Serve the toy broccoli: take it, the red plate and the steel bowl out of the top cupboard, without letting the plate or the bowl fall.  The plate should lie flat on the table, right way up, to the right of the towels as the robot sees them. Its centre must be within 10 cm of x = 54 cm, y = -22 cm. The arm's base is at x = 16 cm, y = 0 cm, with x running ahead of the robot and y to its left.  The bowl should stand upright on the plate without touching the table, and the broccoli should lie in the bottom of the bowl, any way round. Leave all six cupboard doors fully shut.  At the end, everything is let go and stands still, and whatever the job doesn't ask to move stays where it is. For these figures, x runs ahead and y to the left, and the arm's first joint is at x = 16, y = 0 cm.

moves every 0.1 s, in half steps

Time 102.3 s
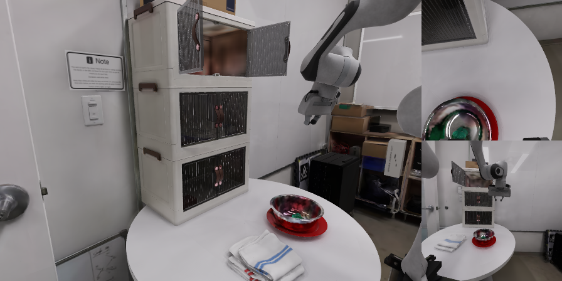C513 R601530483479596520579505561032e617429368

R498390523517504505491
R497392524522502509500
R498392526525502514489
R497394527525502517500e483498463
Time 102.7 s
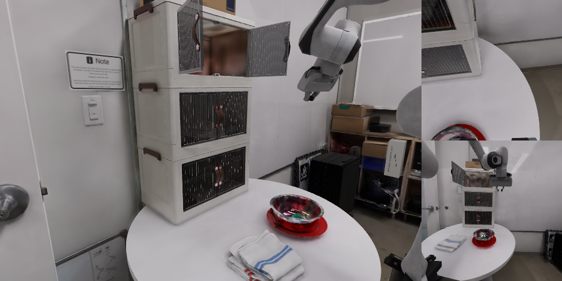C513 R599506489473589536580501559021e604428358

R494394527525502520491e496498469
R494394527524502519493
R496392526525502517494
R493390526526502519500
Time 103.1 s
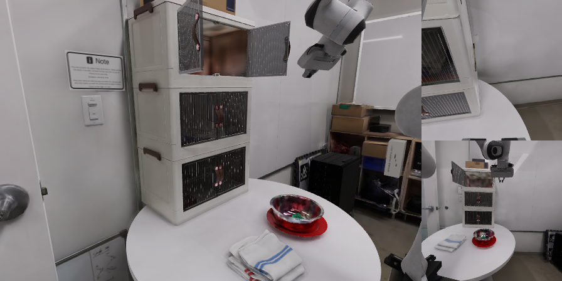C513 R598482495462576552581500559005e603428353

R490406529525504517491
R486420530520504513500
R470440533516506509500
R461452534513506509500
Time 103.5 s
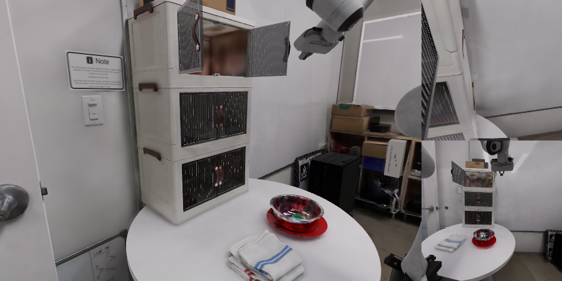C513 R593466502457564564583500556000e604427353

R456468528509506508500e516498515
R457470518509504508500e513498509
R459484482
R462498452501498499500
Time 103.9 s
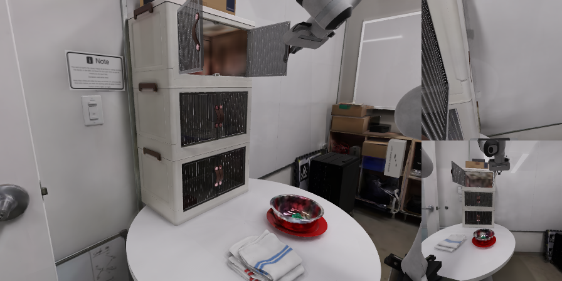C513 R583461502455558567583501556000e604427352

R469506436
R460502442500498500500
R455506451499496501500
R454506456
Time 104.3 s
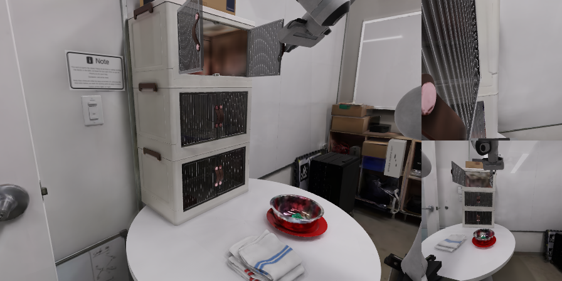C513 R573461491453558566581500558000e598429342

R451504458499498499500
R446504464500498500500e494504471
R445506469500496500500e499504477
R444504476
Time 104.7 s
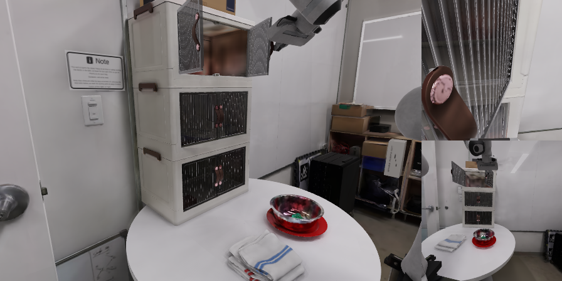C513 R561461484450558564579500561000e596430336

R441504482499498499500
R438502485
R439504493499498499500
R438504500500498500500
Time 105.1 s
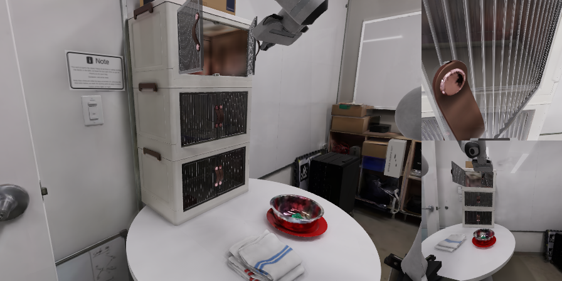C513 R547461481449558563577500563000e594431336

R437504505500496500500
R440504513
R439502517499498499500
R437502521e514492553
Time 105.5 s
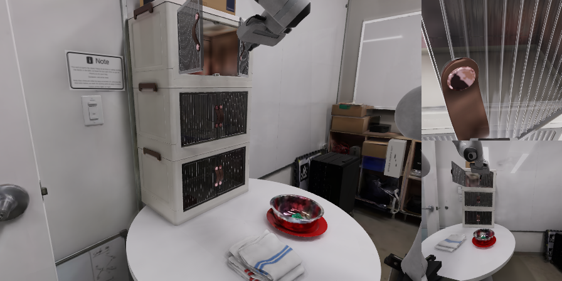C513 R533461482447558561575501566000e594430342

R442502525499498499500e521492560
R450504528501498499500
R457502526
R473502518500500500500
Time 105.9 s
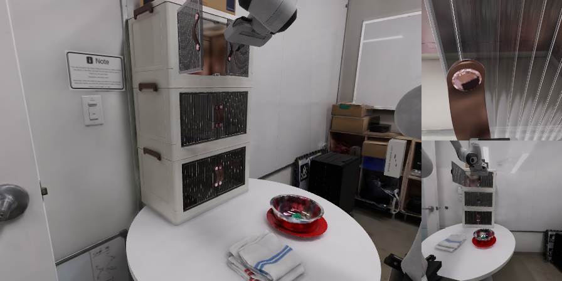C513 R523461487445558560574500567000e598429353

R477504514
R482504516499498499500
R484504515
R489502512
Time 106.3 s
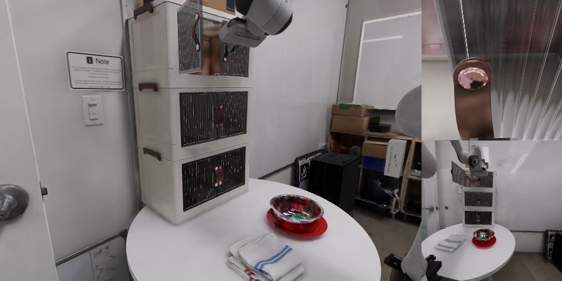C513 R519461489445559559573501568000e600429359

R491502510
R491502510
R491502510
R489502509
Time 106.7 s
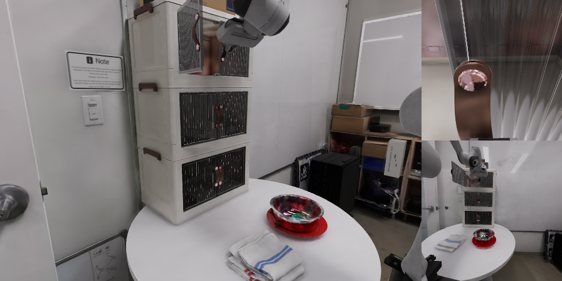C513 R517460491445559559573500568000e599429361

R490504508
R496504504
R504506504
R503506503
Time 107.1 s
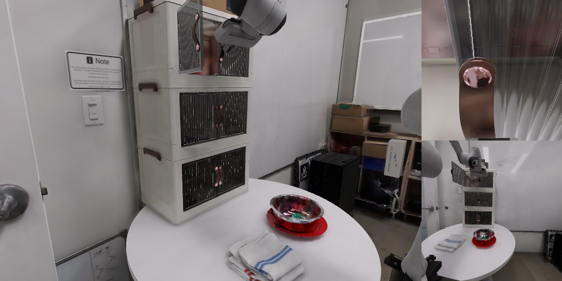C513 R516460491445559559573500568000e596430360

R503506503
R501504501
R503504503
R500502500
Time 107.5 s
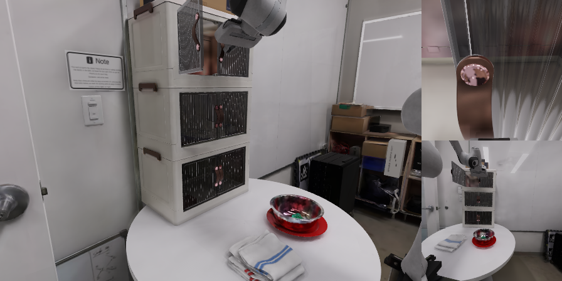C513 R516461492445559559573500568000e597430361

hold
hold
R509500487
R515498478
R514504475
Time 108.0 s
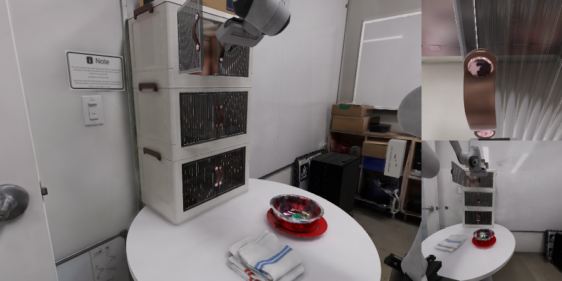C513 R518461489445559559573501568000e600429358

R517506478
R517500469499498499500
R519500461
R524502465
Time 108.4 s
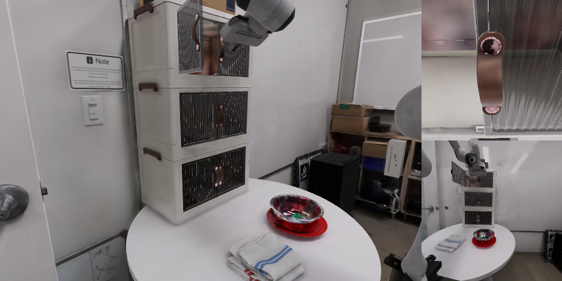C513 R521461483445560558573500568000e598429350

R532506456
R532504440499500499500
R535502429
R523504454
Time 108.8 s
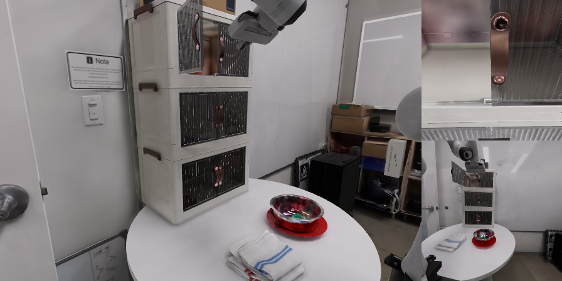C513 R527461472446560558573500568000e595431335

R516506455499498499500
R514506445
R518500424499496499500
R507502418e517520421
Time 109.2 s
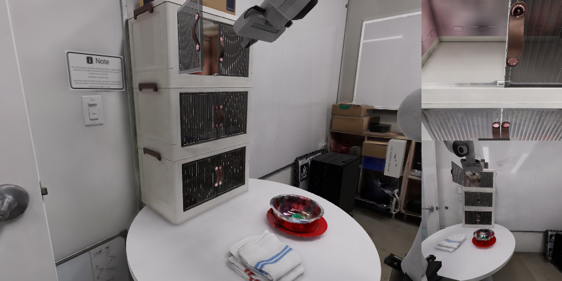C513 R530461460445561557572500569000e595434322

R502506426497494500500e522518437
R498504428500494500500
R502502453
R496502451500498500500
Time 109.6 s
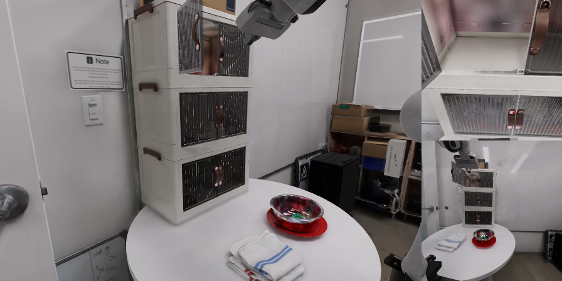C513 R529462448444561555570499572000e598438310

R492504444497496500500
R488500424499494501500
R493502448
R485506460500498500500
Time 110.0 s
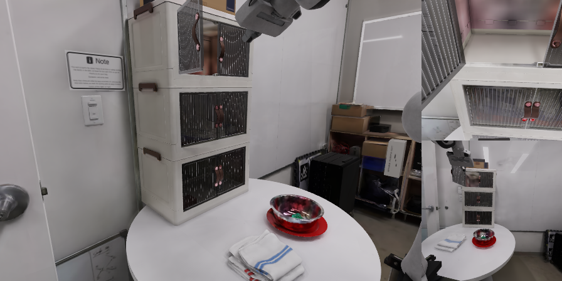C513 R527462436442561554568500574000e601443301

R474502457500496500500
R460498437e520518469
R456500438500496503500e519516474
R452504454
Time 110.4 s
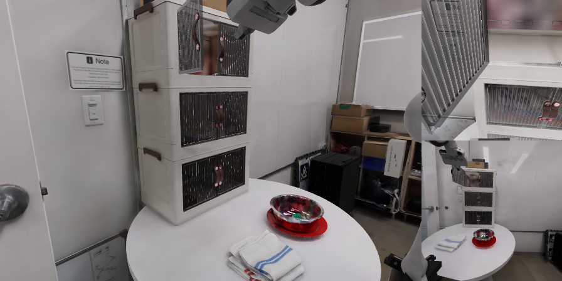C513 R518461425440561552565500576000e603446296

R444502460500496500500
R462500474
R465500473
R459500471501500501500
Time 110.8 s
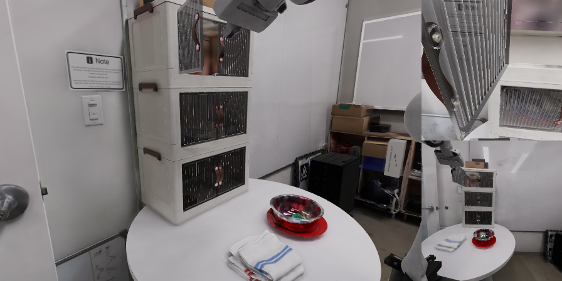C513 R508461417438560551563500577000e602447295

R438498455501498501500e498502496
R460500469e501500499
R463500475500498500500
R453500471500496503500
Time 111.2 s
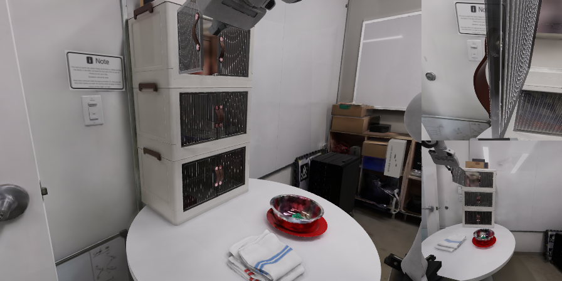C513 R500461411437560550562500578000e601448294

R434498456
R434500478501498501500
R435500500
R442500531
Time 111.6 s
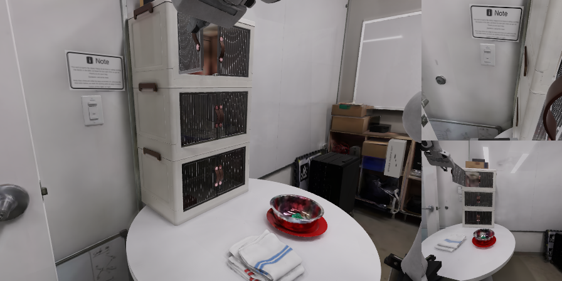C513 R487461407436559550561500579000e597448296

R450500546
R501498547
R543498536500502500500e522480515
R556500516
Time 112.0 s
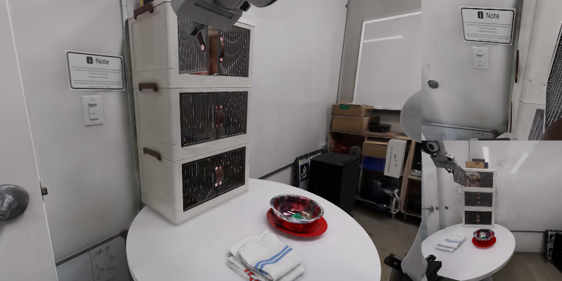C513 R489461415437559551562500578000e594444302

R552504517
R554502530500502500500
R561500539
R556502540499502501500
